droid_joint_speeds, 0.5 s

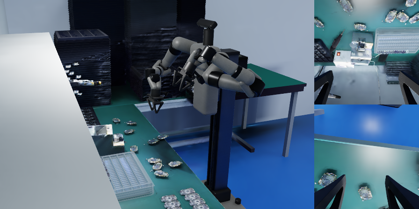R joints -16 48 -41 -138 -49 -41 -99, 298 -49 118, 7 2 -100, -10 99 1, 54. L joints 48 79 110 -141 23 -68 -92, 279 237 344, 55 -3 -84, 5 100 1, 89. Camera 950 1680 829, -34 -88 -34, -93 36 0

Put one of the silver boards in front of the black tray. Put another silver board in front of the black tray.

[-0.23, -0.41, -0.48, 0.28, -0.39, 0.13, 0.12, 0.39, 0.00, 0.00, 0.00, 0.00, 0.00, 0.00, 0.00, 0.00]
